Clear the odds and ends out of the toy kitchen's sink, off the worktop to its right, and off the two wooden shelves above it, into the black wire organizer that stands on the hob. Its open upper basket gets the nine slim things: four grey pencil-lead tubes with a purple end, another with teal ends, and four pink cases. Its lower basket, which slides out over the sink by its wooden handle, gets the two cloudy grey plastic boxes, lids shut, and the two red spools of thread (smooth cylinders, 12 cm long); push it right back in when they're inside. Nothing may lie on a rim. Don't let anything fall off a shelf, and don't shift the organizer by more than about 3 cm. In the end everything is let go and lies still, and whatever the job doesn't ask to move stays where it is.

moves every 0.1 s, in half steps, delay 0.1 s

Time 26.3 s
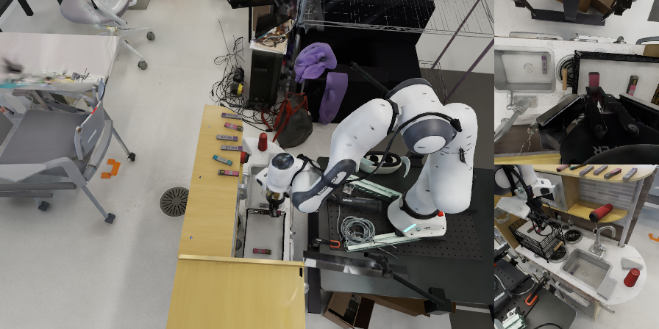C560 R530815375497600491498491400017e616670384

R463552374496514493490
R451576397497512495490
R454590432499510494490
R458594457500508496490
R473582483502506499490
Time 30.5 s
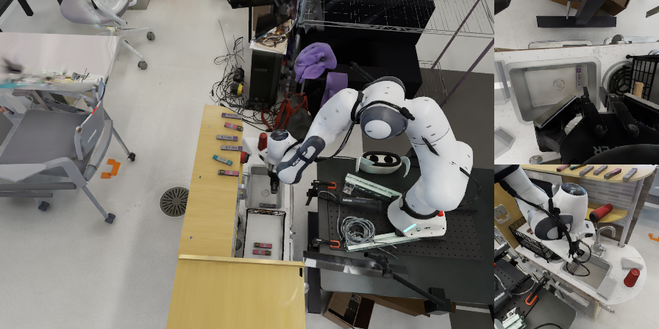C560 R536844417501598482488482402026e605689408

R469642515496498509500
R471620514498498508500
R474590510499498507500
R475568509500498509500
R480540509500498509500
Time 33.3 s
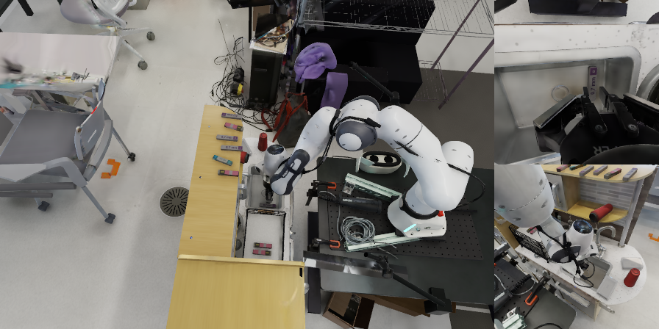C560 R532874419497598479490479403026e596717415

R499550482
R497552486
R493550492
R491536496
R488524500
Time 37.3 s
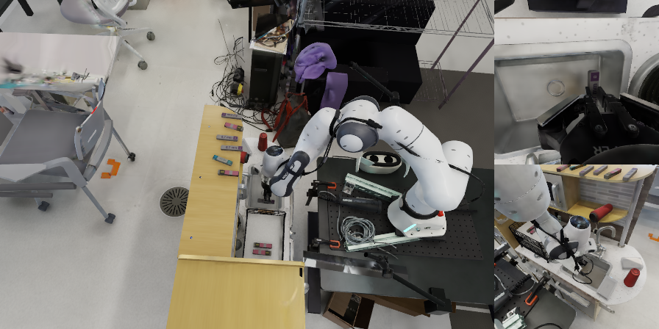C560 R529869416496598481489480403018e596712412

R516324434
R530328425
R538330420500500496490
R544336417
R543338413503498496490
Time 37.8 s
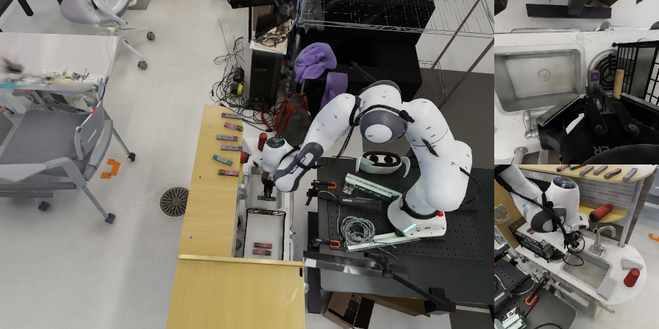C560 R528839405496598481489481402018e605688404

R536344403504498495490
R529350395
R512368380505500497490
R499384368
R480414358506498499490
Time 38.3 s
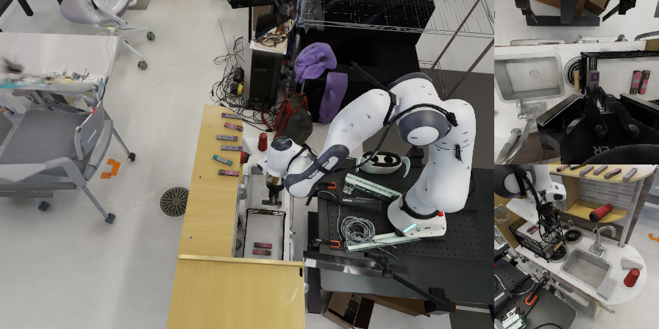C560 R531813386498599484489484402018e618670390

R466440354506498499490
R459476367505498497490
R455504379505498497490
R462546418505498497490
R470582450
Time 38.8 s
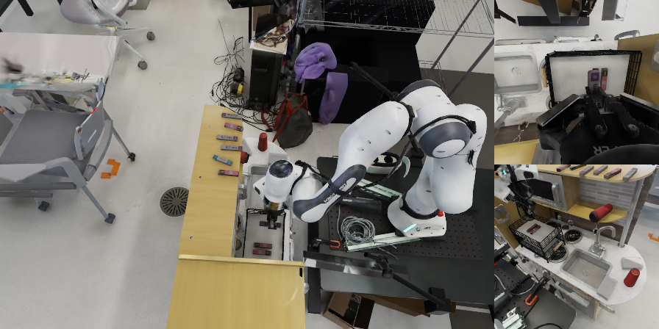C560 R528804359497599488490488401018e620667379

R482616487
R486634512
R485630519
R484618516
R479590507
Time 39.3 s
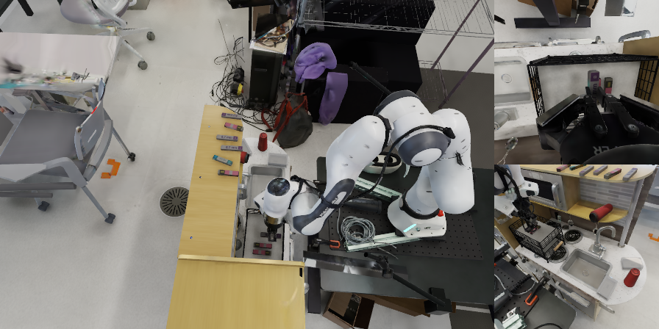C560 R530822357500599489489489401018e610674378

R472568499
R469540497
R469522497
R471512497
R475508500
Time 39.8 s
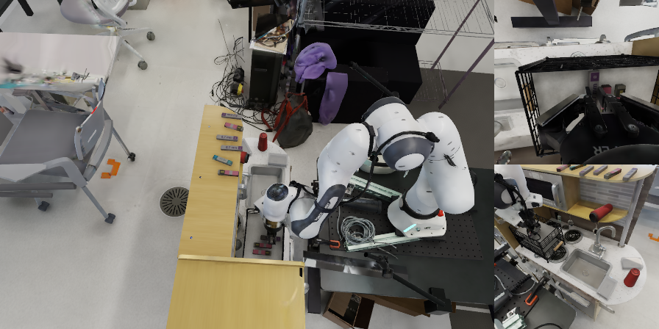C560 R530832357500599489489489401018e604681379

R477508499
R479510500
R487510500
R493508499
R498504501
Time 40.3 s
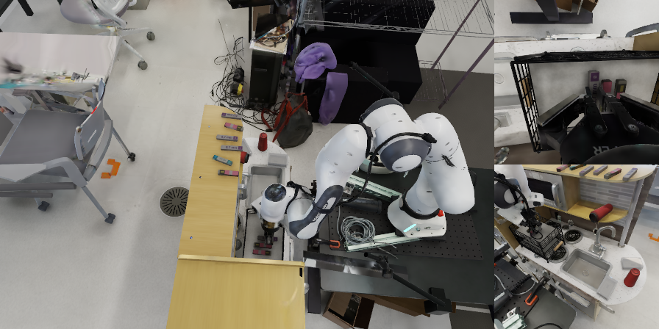C560 R527833357499599489490489401018e603682379

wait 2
R503496501
R503496501
R503496501
R503496501
R503496501
R503496501
R503496501
R503496501500498500514
R503494501500498500510
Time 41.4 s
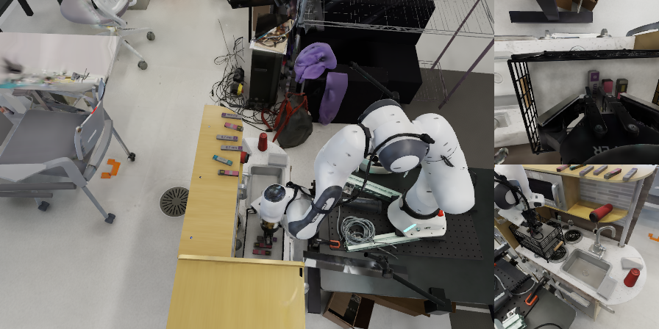C560 R526833357499599489490489401018e603683379

R503480501500500500510
R502466504
R507432508
R512402514
R520364521
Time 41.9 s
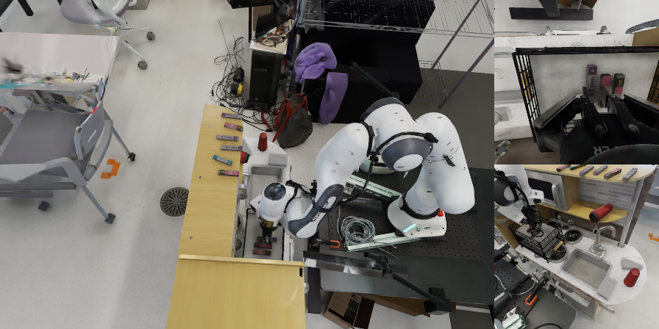C560 R525829358497599490491489401028e605680379

R525336525501502493500
R527320529501502493500
R528316530503502494500
R521320534503502494500
R514328538503502494500
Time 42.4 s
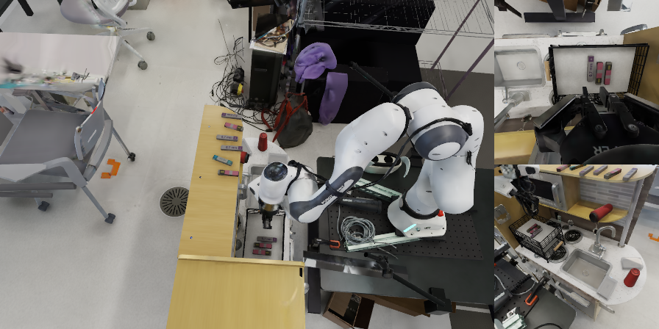C560 R524799364497600493491493401028e621666379

R498338547502502495500
R480344554502502495500
R456354565502502495500
R439364572501502493500
R413386582501500493500
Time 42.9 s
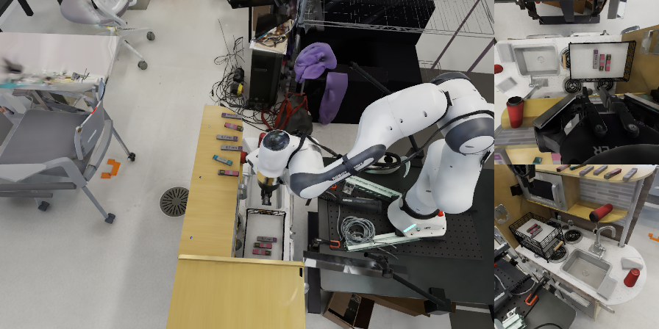C560 R521768374497600498489497401028e634659378

R393406588503500494500
R375438584503500494500
R365466578502500492500
R372494563500500491500
R380510552498500492500
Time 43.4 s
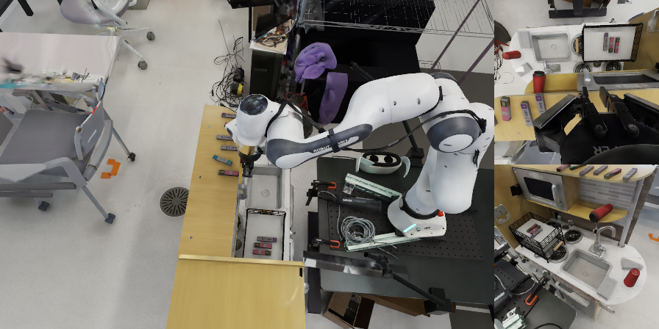C560 R504748388497600501489501401028e626663382

R410528535496500493500
R436538524496498493500
R462534514497498495500
R478522510497500495500
R489512508
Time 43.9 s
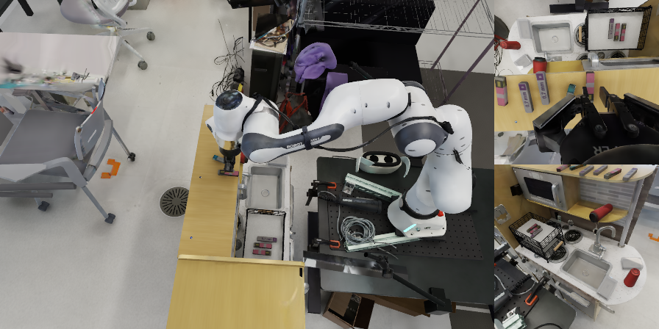C560 R492751393498600501489500401028e613673385

R492506507
R497506506
R497508506
R496510505
R495510503
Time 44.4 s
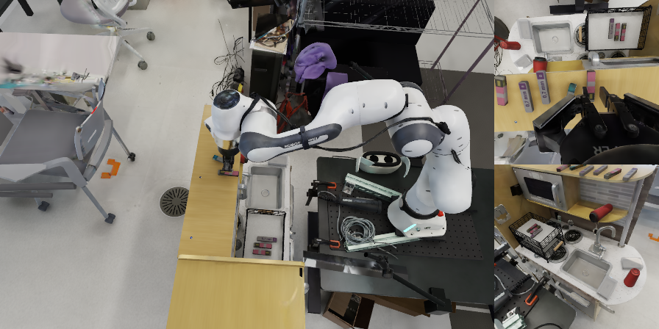C560 R491752394499600500489500401028e611674385

R496506500
hold
R500498496
R503496496
R504496498
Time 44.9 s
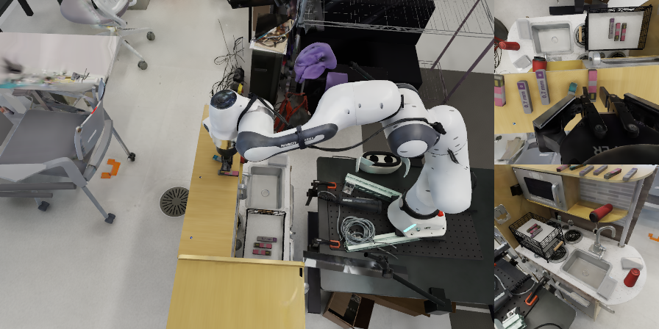C560 R490753394500600499489499401028e610676386

R504498500
R504498500
R504498500
R504498500
R504498500
R504498500
R502510499502500499508
R499522498502500499508
R498536496500500500505
R495550496
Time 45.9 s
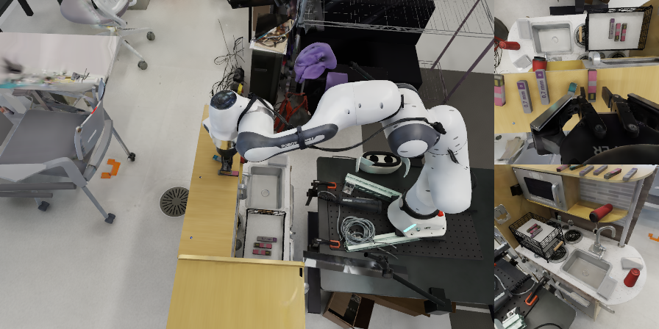C560 R490754394500600500489500401036e610676386

R492550498
R487548498
R486534499
R487522500
R487514500
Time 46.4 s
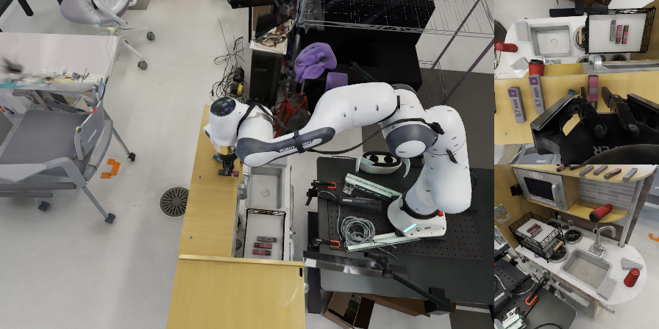C560 R491760394502600499489500401035e609676386

R487510500
R487510500
R487510500
R491510500
R494508501
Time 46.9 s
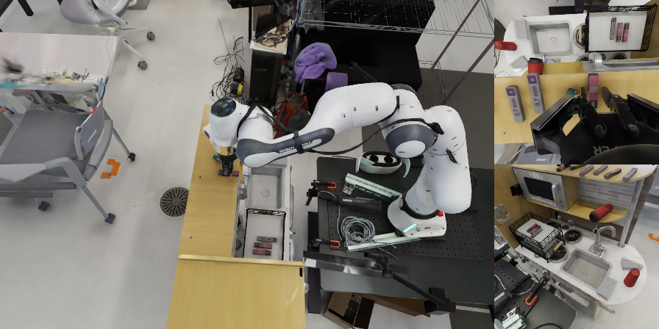C560 R490761394501600499490499401035e609677386

R496506502
hold
hold
hold
hold
R500498500502500499465
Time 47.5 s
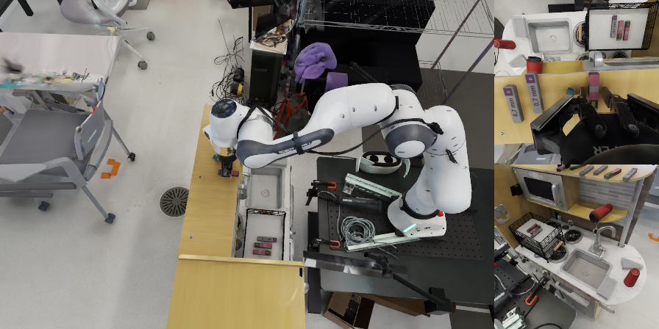C560 R489762394500600499490499401035e609677386

R500498500502500499465
R500498500502500499468
R499498498500500500478
R499498498500500500484
R499498498500500500484
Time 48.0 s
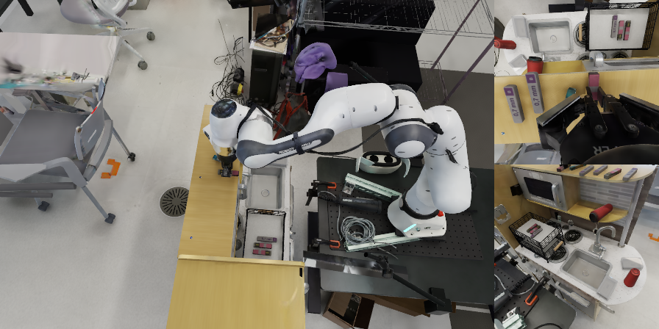C560 R489762394500600500489500401017e609677386

R499498498500500500484
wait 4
R502480499
R504462500
R534452491
R566448482
R614460463
R653476446
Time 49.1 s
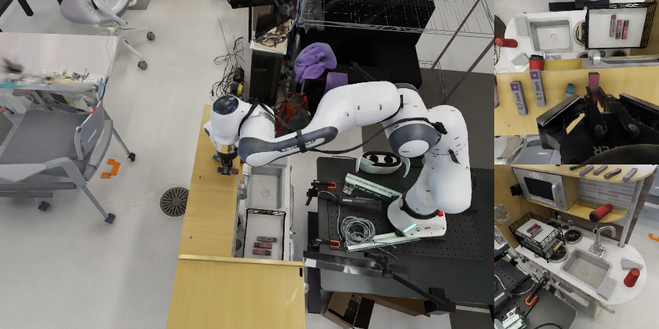C560 R490756393498600500490500401016e612674385

R671504425
R675528411
R659570407
R640600410
R612630421
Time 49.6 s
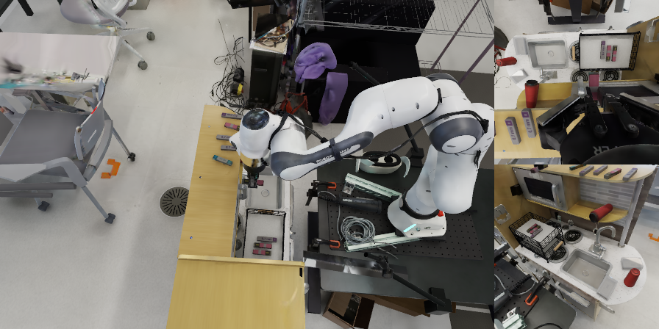C560 R513759380500600501490501401017e628662380

R587646430
R565656444
R549660455
R530664468
R519670476
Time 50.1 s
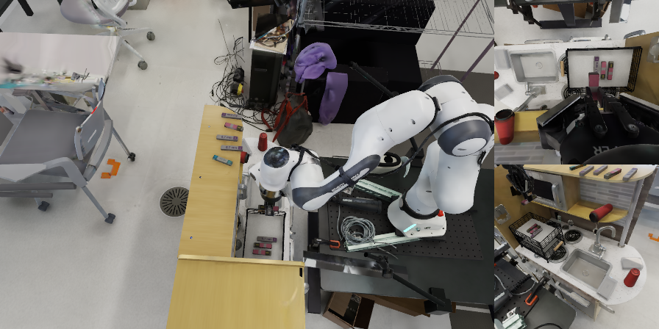C560 R526786368500600500489500401017e629662378

R510670481500498500490
R506668485
R501654490
R500640491
R496614493
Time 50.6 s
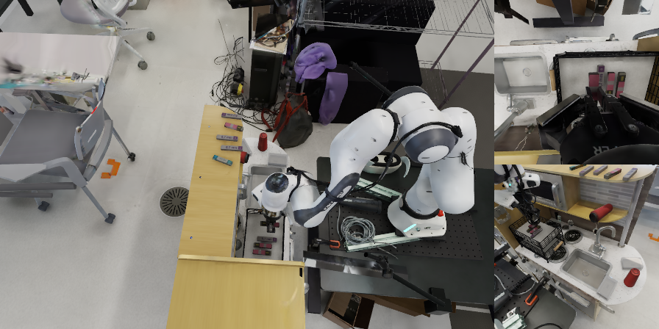C560 R528816365501600500490500400017e614672378

R492594493
R491570496
R490554499
R493534499
R493518499
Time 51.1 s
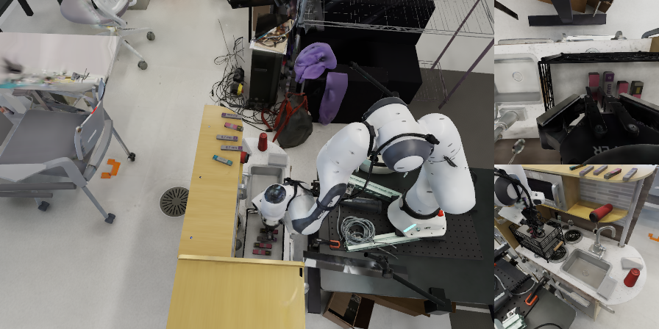C560 R528832365501600500490500400017e604681378

R495508498
R496502497
hold
hold
hold
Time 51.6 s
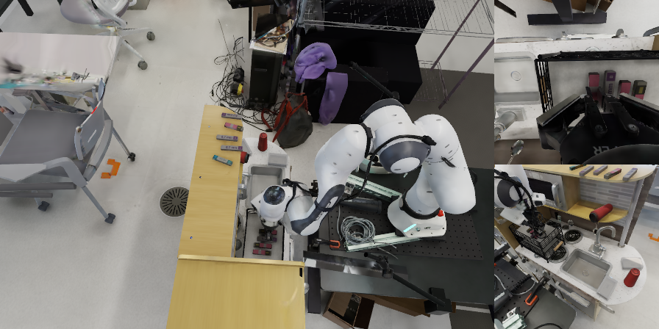C560 R528833364500600500490500400017e603682378

hold
hold
hold
hold
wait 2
R503498501500500500514
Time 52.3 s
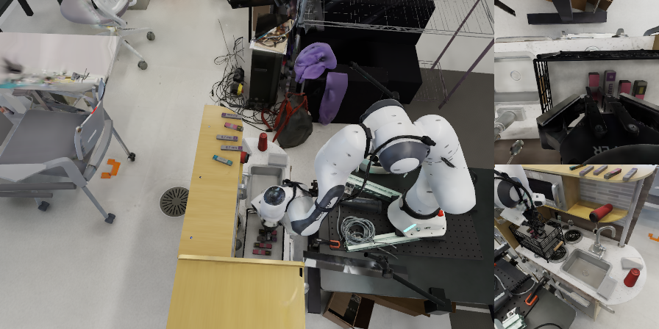C560 R527834364500600500490500400016e603682378

R503498501500500500510
R503484501500500500510
R503472501
R505438504
R507408508
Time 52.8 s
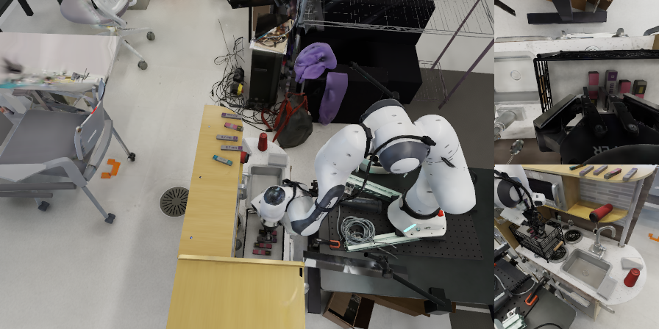C560 R527833364500600500490500400026e604681378

R517370514
R528342519
R534320525497508495500
R539310529497512495500
R532310537496514493500
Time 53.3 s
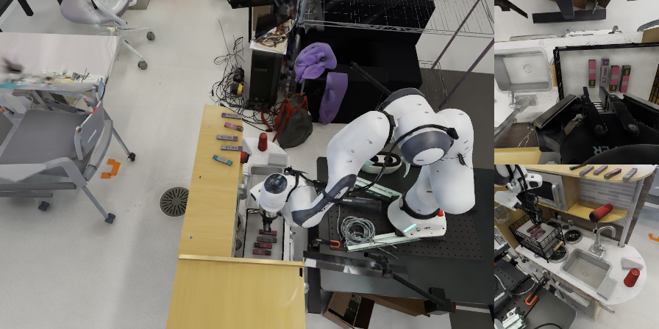C560 R525812368497600502486501401026e615671378

R525316541494514494500
R509326550494514494500
R492334557494514494500
R469346565494514494500
R451356570493514495500
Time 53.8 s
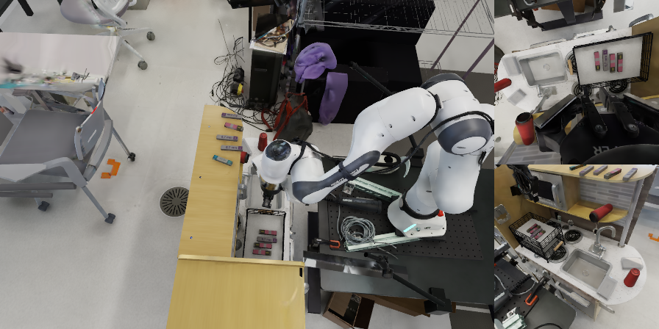C560 R524779378498600503474502403026e631660379

R428376578493514495500
R413392582493514495500
R392414582492514493500
R373432581492514493500
R364454572491510491500
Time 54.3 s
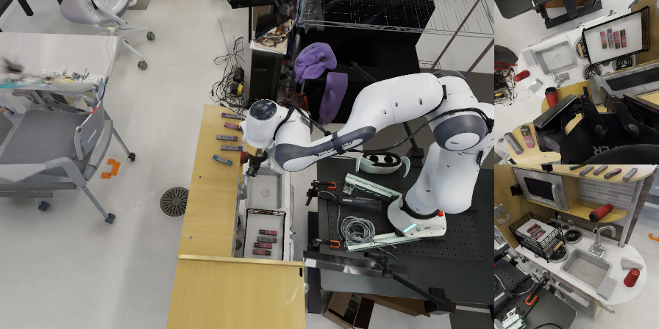C560 R511755395497600504462502407026e629662382

R362470564491506491500
R376486552492502493500
R389494542492498493500
R420510528493496495500
R446520518493494495500
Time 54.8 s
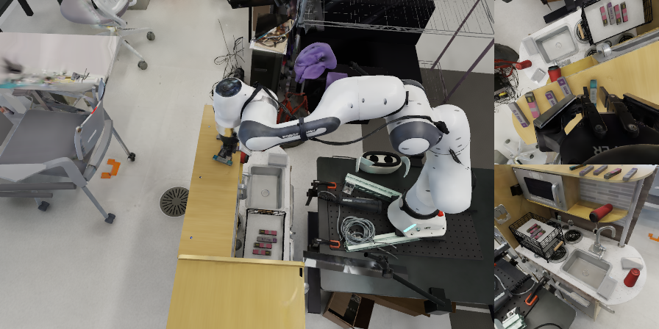C560 R490750406498600503457502410026e611675387

R469518510493494495500
R487508505493494495500
R495496503494492497500
R501492502494492497500
R504490500494492497500
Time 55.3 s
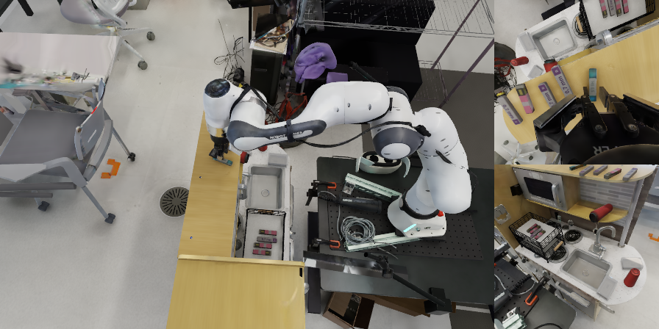C560 R484754408498600502456501410026e604682388

R505492502495492496500
R504496500494494497500
R501500497495496498500
R499502494
R498502492
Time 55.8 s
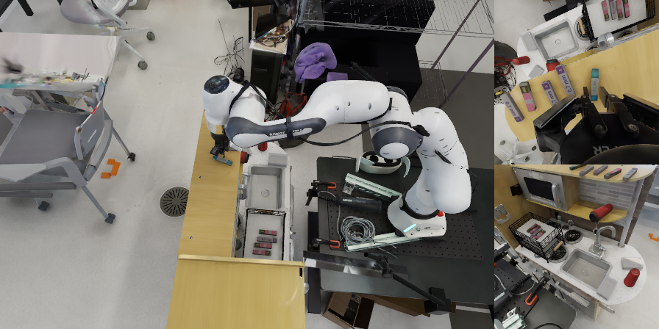C560 R485752409500600501459501409026e604682389

R498502492
R500500496
hold
hold
hold
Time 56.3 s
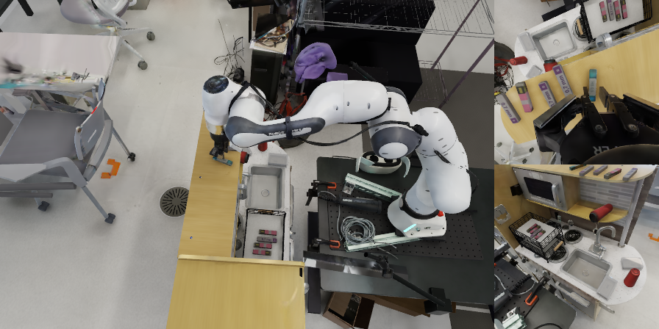C560 R485753408500600500459500409026e604683389

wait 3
R498510496500502500508
R496522493500502500508
R496538493500502500506
R494550494
R494550497
R492544498
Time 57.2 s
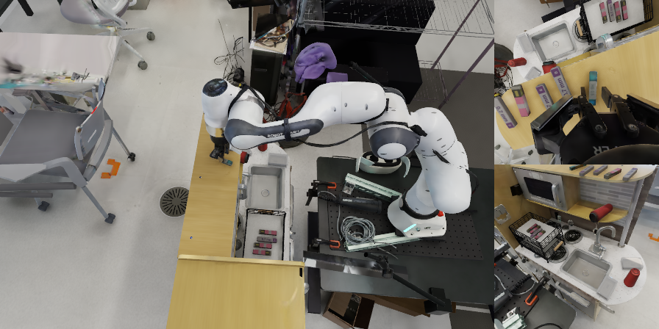C560 R485757407501600499460500409035e603684389

R492530498
R495518498
R495508498
R495506498
R495506498
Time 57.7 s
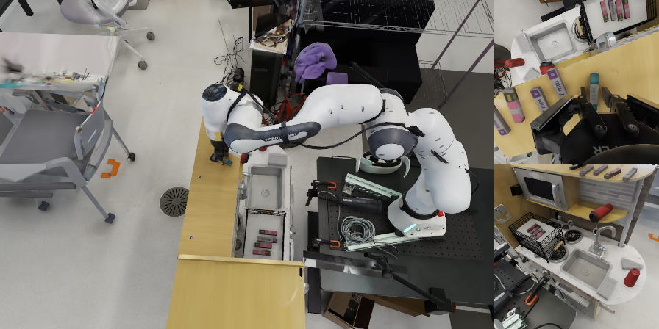C560 R484761407502600499460500408035e602685390

R495506498
R499504498
hold
hold
R504496500
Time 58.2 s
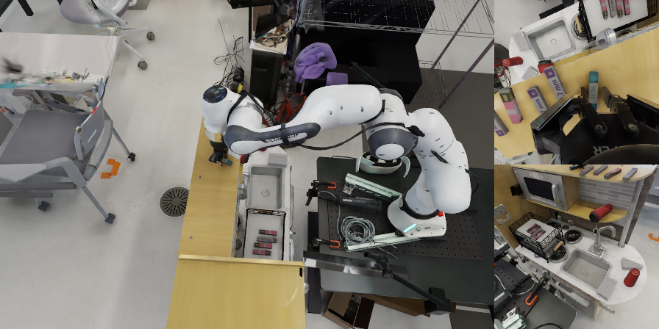C560 R483762407500600499459499409035e602685390

R504494500
R504494500
R503498501
hold
hold
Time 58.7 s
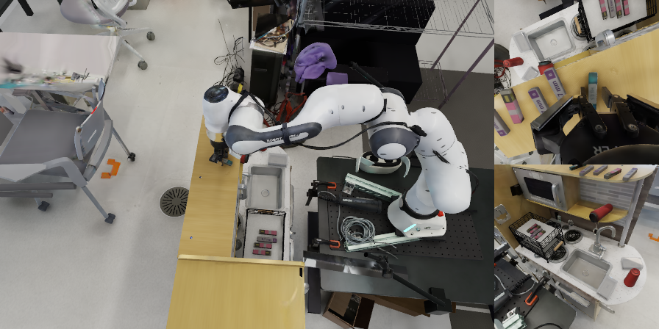C560 R484761406500600499459499409035e603684389

hold
hold
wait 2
R497500504502500499465
R497500504502498499465
R498500501502498499469
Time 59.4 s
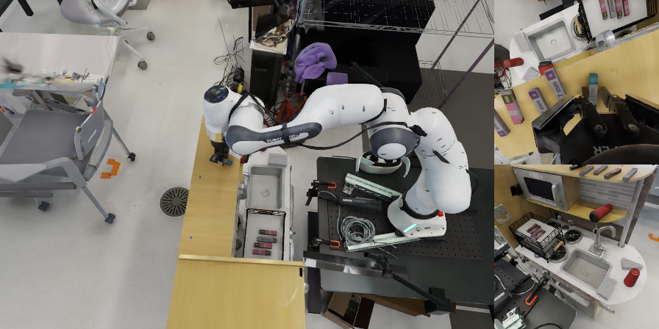C560 R484761407500600499458499409027e603684389

R498500501502498499479
R498500501500498500485
R498500501500500500485
R498500501500500500485
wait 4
R500480500
R502462499
R533452489
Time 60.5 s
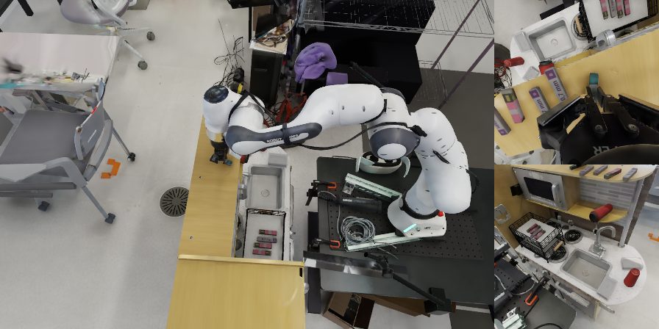C560 R484761407499600500459500409015e604683389

R567448477
R618458458501496497490
R659470441499494498490
R682492424500490500490
R696510412499484503490
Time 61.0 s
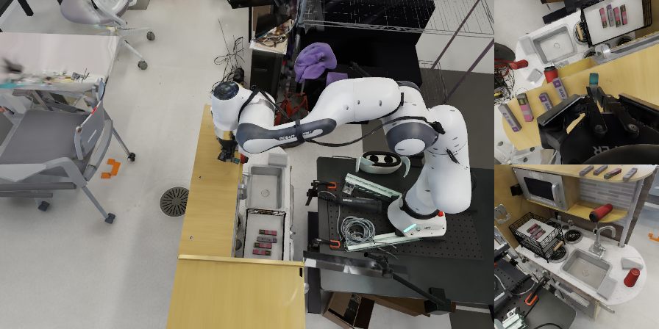C560 R493753403499600501460501408015e612674387

R686548403497482504490
R675576400498480505490
R645614407497478506490
R618636415497478506490
R586654428497478506490
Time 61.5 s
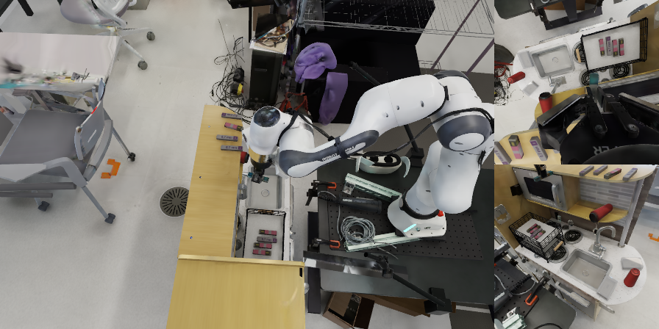C560 R518764387497600502470501405015e632660381

R562660439498478508490
R541664450499478507490
R527668458501478506490
R514672463500478504490
R504674466498480505490
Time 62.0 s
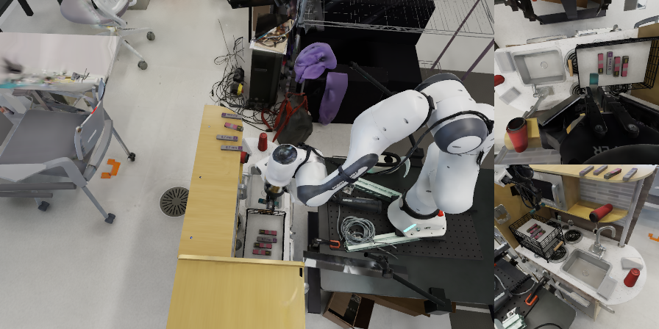C560 R527790378494600502481501402015e630661379

R499666469497486504490
R496656475499492503490
R494632481
R490612485
R489582488
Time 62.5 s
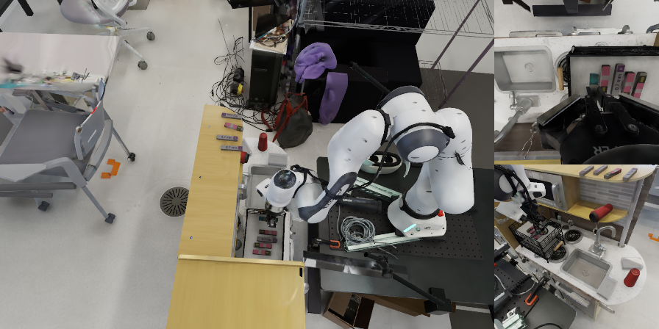C560 R528823373492600501491500400015e611674380

R489560492
R490534494
R493516495
R495504496
R497500495
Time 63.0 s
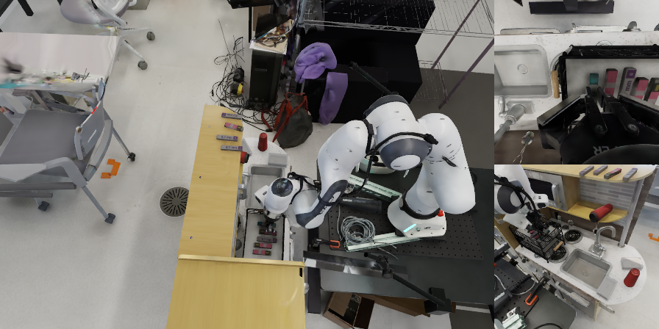C560 R527833372492600501492500400015e604680379

R500500496
R500500496
R503500496
R503502496
R504502498
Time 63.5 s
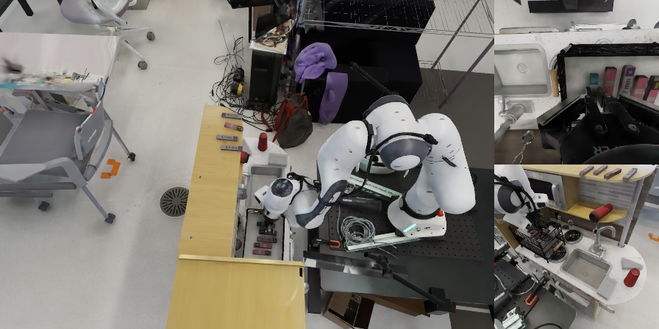C560 R526832372491600501491500400015e604681379

R504502500
R504500500
hold
hold
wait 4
R500496500500500500514
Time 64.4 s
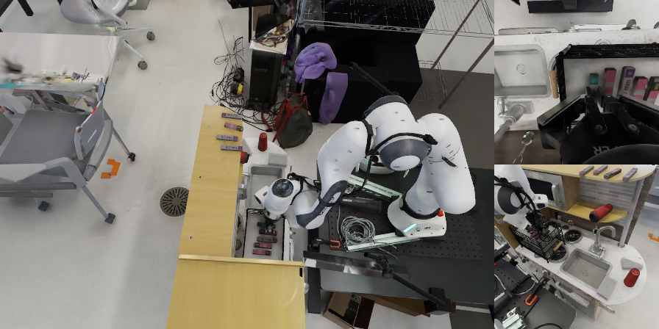C560 R527833372491600501490500400015e604681379

R501496502500500500510
R503484501500500500510
R503472501
R503438505
R506410511
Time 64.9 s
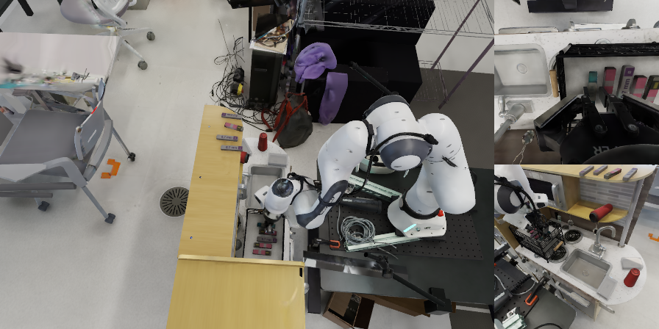C560 R526832372491600501490500400025e604680379

R510374522
R513348532
R515330540498498492500
R517324543497498490500
R514326547496496489500
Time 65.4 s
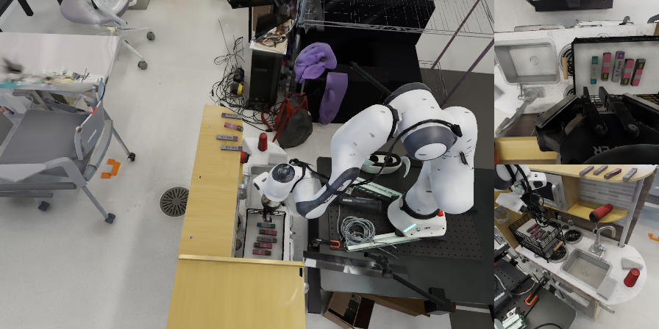C560 R524809377489599503489501401025e617669381

R510332547494496489500
R498338551494494489500
R488344557494494489500
R474352564494494489500
R462360568492494490500
